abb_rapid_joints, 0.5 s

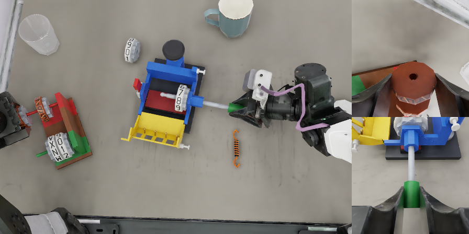R joints 20 91 38 20 -51 -29, 299 -63 81, 21 92 -34, 98 -22 1, 22. L joints 33 84 54 -40 -5 -84, 273 460 71, 22 26 -94, 85 43 31, 62. Camera 14 6 891, 31 8 -95, 3 -100 -7
T_ROB_R: MoveAbsJ [20.3,91.3,37.6,20.2,-51.4,-29.4], vmax, fine, tool0;
T_ROB_R: g_MoveTo 22.1;
T_ROB_L: MoveAbsJ [33.2,84.1,53.7,-40.5,-5.4,-84.4], vmax, fine, tool0;
T_ROB_L: g_MoveTo 62.4;

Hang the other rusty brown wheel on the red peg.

T_ROB_R: g_MoveTo 17.9;
T_ROB_L: MoveAbsJ [30.5,83.8,53.5,-41.2,-6.3,-87.2], vmax, fine, tool0;
T_ROB_L: g_MoveTo 51.2;
